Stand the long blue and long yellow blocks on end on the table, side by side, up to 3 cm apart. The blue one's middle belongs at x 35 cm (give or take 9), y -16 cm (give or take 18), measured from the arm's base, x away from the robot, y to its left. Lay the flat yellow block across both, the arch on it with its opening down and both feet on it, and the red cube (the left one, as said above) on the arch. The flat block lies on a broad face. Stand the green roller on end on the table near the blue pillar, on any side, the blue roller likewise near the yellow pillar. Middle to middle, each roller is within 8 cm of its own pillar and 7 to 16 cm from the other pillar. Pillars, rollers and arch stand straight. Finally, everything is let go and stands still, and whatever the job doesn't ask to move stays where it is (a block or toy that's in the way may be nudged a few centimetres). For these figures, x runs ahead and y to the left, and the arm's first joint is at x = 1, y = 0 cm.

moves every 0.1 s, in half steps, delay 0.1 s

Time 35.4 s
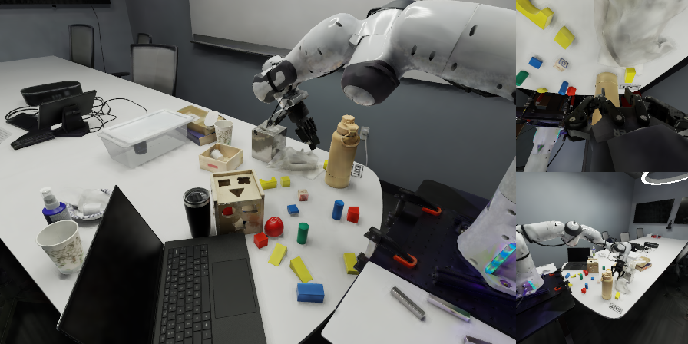C533 R563626494553581475540502592050e566526406

R582542531504480499500
R564540518502484502500
R553540512500484502500
R540546505500486502500
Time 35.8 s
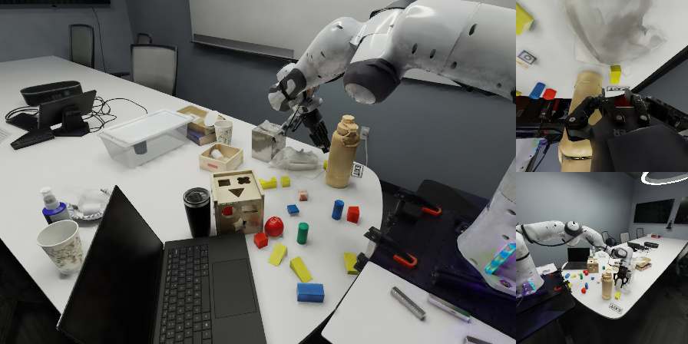C533 R574633499553583480536500593050e567526407

R530554501500486502500
R518542499500486500500
R511528496498488498500
R505516495498488498500
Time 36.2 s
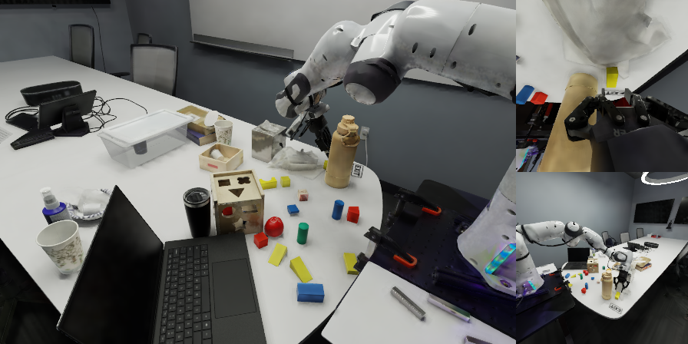C533 R577637500551584482535499594050e567526408

R501510494499488496500
R501508494499488496500
R501508492497490495500
R503506492497492495500
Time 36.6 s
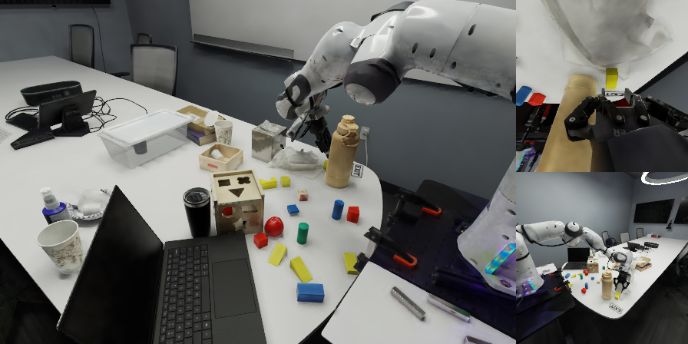C533 R577638499552584483532500595050e567526407

R503502496499494496500
hold
hold
hold
